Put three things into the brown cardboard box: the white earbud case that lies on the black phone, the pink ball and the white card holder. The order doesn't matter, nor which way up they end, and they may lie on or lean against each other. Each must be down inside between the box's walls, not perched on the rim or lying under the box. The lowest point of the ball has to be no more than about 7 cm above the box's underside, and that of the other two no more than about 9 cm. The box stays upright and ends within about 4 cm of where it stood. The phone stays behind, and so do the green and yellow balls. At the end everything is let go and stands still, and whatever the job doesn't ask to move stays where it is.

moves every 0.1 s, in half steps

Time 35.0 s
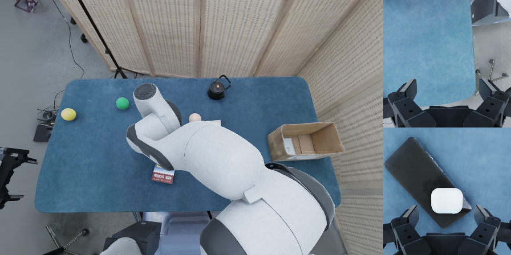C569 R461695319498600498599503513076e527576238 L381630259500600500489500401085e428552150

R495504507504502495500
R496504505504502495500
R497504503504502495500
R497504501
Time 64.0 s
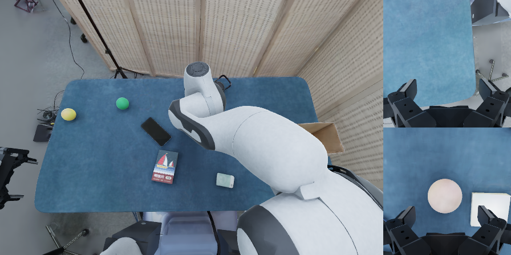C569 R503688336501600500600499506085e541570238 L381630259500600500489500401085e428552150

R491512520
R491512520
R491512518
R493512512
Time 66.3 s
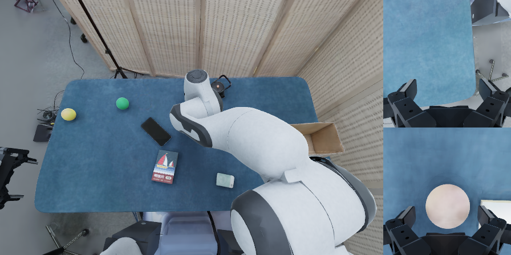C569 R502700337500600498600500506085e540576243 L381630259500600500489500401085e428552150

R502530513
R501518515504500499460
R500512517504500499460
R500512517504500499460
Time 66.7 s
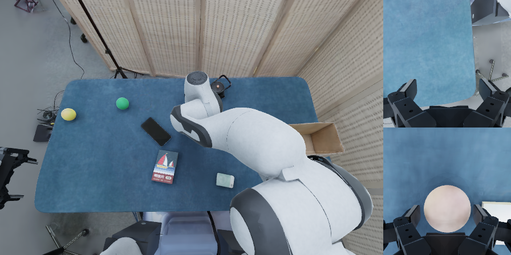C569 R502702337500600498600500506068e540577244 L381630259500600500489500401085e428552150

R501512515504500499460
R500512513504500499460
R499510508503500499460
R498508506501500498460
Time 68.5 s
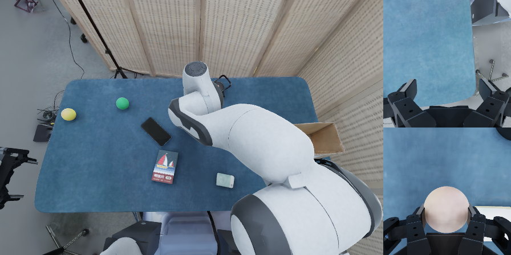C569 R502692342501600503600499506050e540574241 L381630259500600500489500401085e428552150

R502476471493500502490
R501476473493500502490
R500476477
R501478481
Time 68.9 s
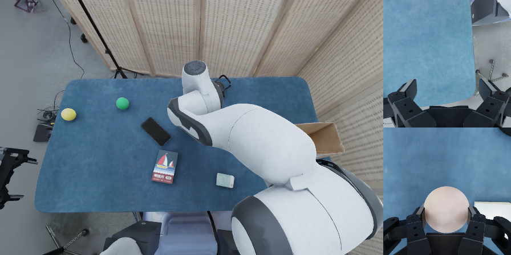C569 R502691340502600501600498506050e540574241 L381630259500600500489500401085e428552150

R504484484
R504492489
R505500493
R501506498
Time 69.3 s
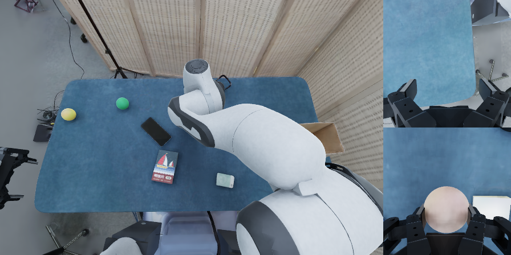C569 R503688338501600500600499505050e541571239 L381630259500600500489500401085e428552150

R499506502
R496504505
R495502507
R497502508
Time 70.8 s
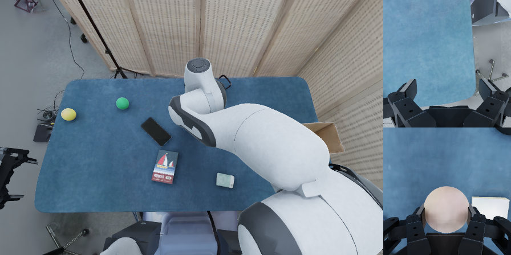C569 R504685339500600501600500506050e542570238 L381630259500600500489500401085e428552150

R577388475
R589404460
R593426449
R592448440
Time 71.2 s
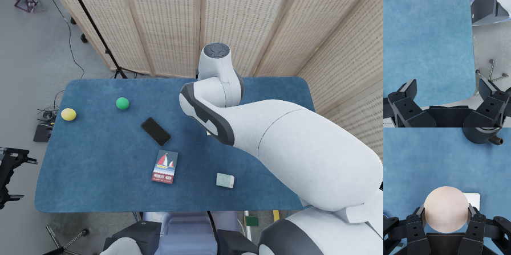C569 R516671340499600502600501505050e547563232 L381630259500600500489500401085e428552150

R591458437
R593464438
R593466438
R595468439
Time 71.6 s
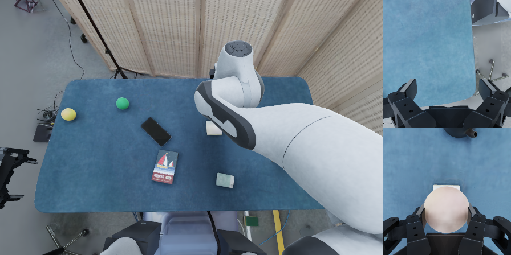C569 R527668336499600502600501506050e551558228 L381630259500600500489500401085e428552150

R597468439
R597470439
R596470441
R596472441
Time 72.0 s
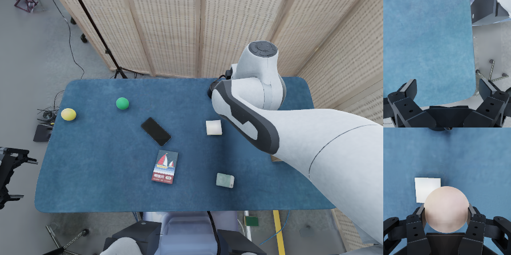C569 R542664332500600501600500506050e555554222 L381630259500600500489500401085e428552150

R593472442
R593472442
R593472444
R591472444
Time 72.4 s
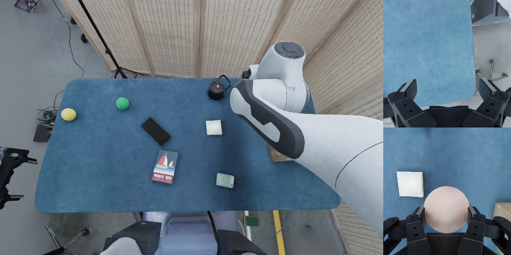C569 R556661328500600501600500506050e558552217 L381630259500600500489500401085e428552150

R591472444
R591472444
R589474443
R589474443
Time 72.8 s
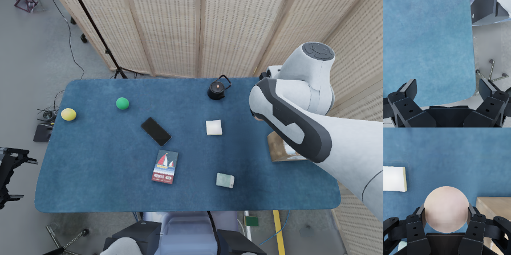C569 R569659325500600502600500506050e560550214 L381630259500600500489500401085e428552150

R587474442
R585472442
R584472443
R584472443
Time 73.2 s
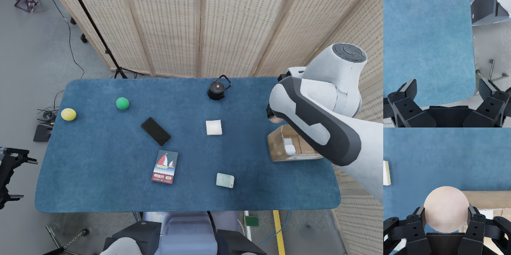C569 R584656321501600502600499506050e562549211 L381630259500600500489500401085e428552150

R584474445
R584476445
R582478445
R581482446
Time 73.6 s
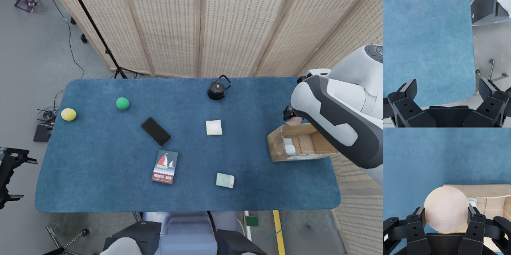C569 R598653317501600502600499506050e565548209 L381630259500600500489500401085e428552150

R582486449
R582496451
R581504453
R578520456
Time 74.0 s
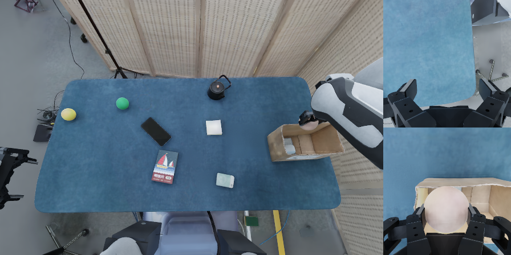C569 R612653312501600502600499506050e567548208 L381630259500600500489500401085e428552150

R574536461
R565558468
R558574476
R545586480
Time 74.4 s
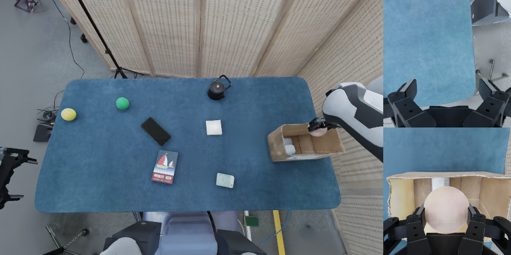C569 R622660308501600501600499506050e571550210 L381630259500600500489500401085e428552150

R536594483
R524596485
R517598487
R510598489
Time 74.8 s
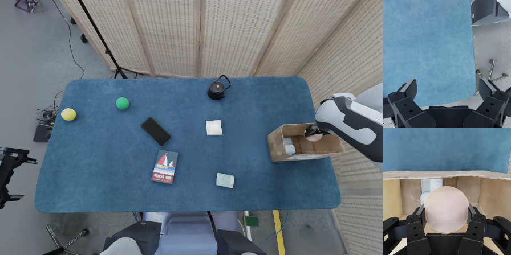C569 R626674307500600500600500506050e575554216 L381630259500600500489500401085e428552150

R506598489
R502568490
R499562491
R498554493
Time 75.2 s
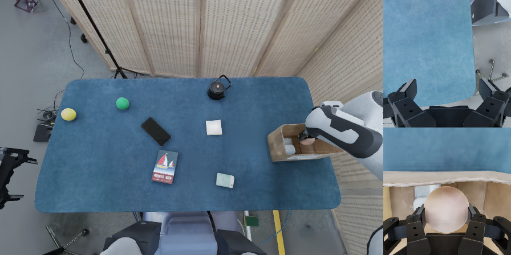C569 R627686307500600500600500506050e577558221 L381630259500600500489500401085e428552150

R498552493
R499540491
R497536490
R496532492
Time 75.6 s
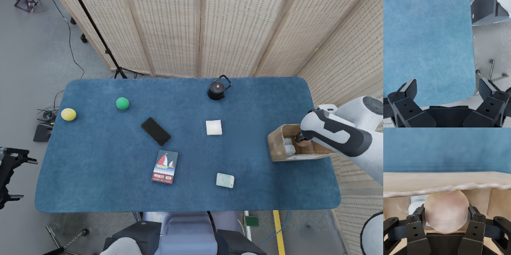C569 R627692307501600500600499506050e579560224 L381630259500600500489500401085e428552150

R498528493
R496526492
R496524492
R496524492
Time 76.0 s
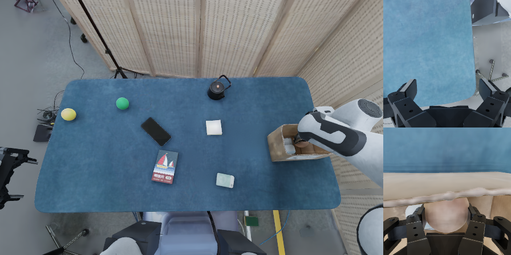C569 R627695307501600500600499506050e580562226 L381630259500600500489500401085e428552150

R496522492
R498522495
R498516495
R498510495
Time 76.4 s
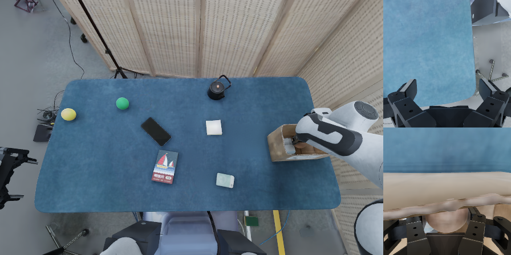C569 R627698306501600500600499506050e580563227 L381630259500600500489500401085e428552150

R498504495
R498502495
R498500495502500501524
R498500495500500500524
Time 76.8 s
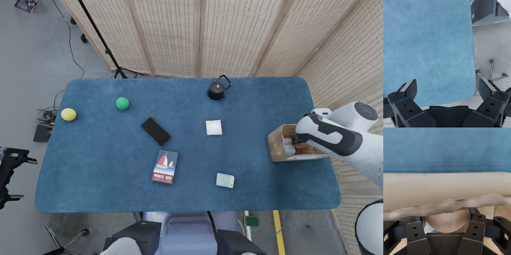C569 R627699306500600500600499506053e580563227 L381630259500600500489500401085e428552150

R496500494500500500524
R495500496500500500517
R497498497500500500509
R499498497
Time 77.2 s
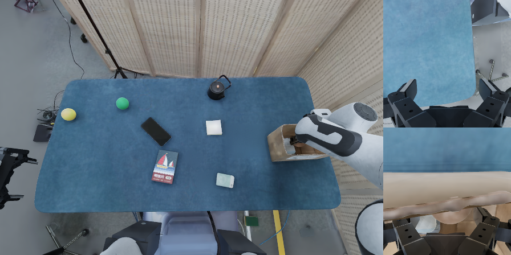C569 R627699306500600500600500506074e581563227 L381630259500600500489500401085e428552150

R499496497
R501496498
R501496498
R501496498
R499496497
R499496497
R498496499
hold
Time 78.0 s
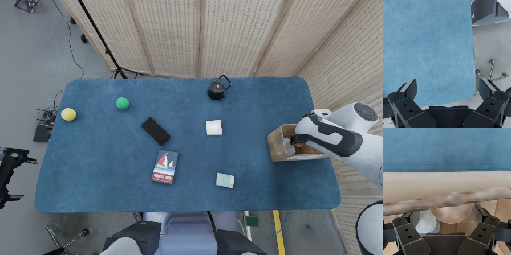C569 R627699306500600500600500506074e580563226 L381630259500600500489500401085e428552150

hold
hold
R498456499
R498412499
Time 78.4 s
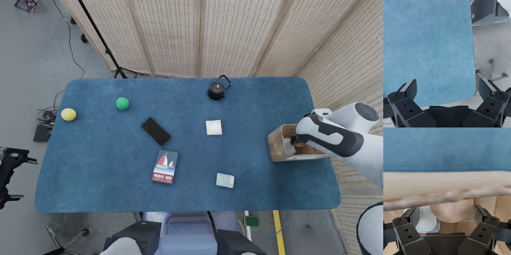C569 R627697306501600501600499506074e580562225 L381630259500600500489500401085e428552150

R499372497
R498346495
R496338492
R497340490
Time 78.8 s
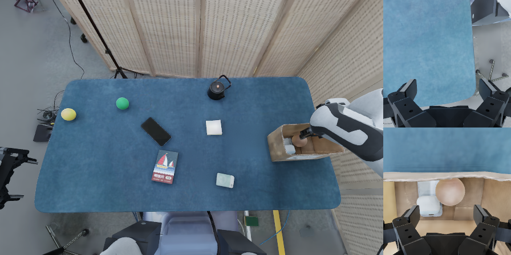C569 R626676307500600502600500506074e575554216 L381630259500600500489500401085e428552150

R500346489
R503350492
R506352496494500498511
R509352499494500498511
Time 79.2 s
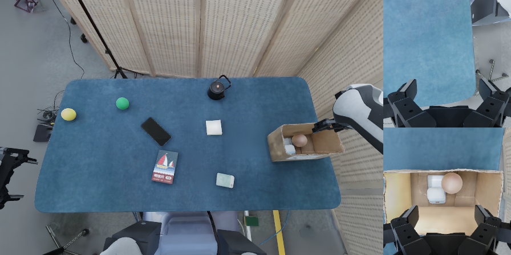C569 R625653306499600503600501506081e571548207 L381630259500600500489500401085e428552150

R511396500494500498508
R513440500494500498500
R513482498492502497500
R515504499492502497500
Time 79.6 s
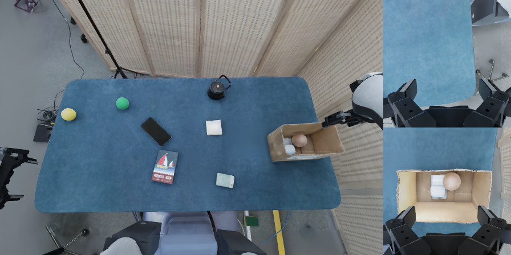C569 R625642306499600504600501506085e568546203 L381630259500600500489500401085e428552150

R515508501492502497500
R515508501492502497500
R513506505494502498500
R512502507
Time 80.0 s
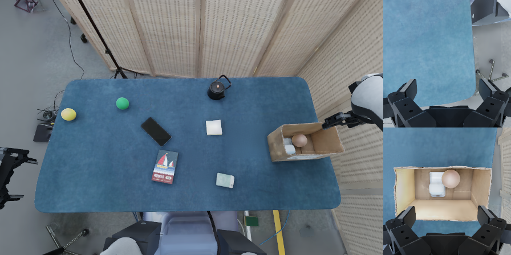C569 R626643305500600501600500507085e569547203 L381630259500600500489500401085e428552150

R508500507
R504498506
R501498503
hold
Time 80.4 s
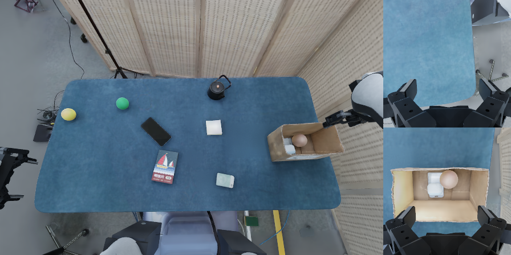C569 R627643306500600500600500506085e570547205 L381630259500600500489500401085e428552150

hold
hold
hold
hold
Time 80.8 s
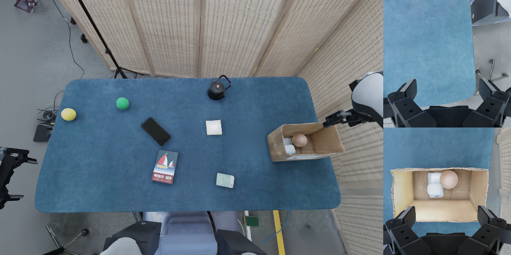C569 R627643306500600500600500506085e570547205 L381630259500600500489500401085e428552150

hold
hold
hold
hold
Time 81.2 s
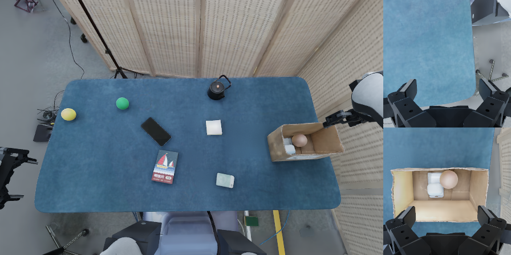C569 R627643306500600500600500506085e570547205 L381630259500600500489500401085e428552150

hold
hold
hold
hold
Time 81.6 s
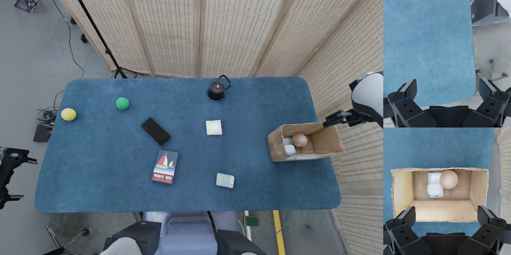C569 R627643306500600500600500506085e570547205 L381630259500600500489500401085e428552150

done
